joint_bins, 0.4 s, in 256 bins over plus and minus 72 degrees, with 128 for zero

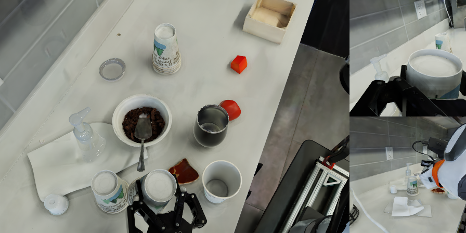R joints 35 -5 28 -157 -76 90 -12, 367 142 215, 78 -62 -7, -62 -74 -26, 66. Camera 242 255 789, 27 -38 -88, -81 -58 0

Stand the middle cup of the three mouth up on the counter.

131 139 131 131 138 118 147 191
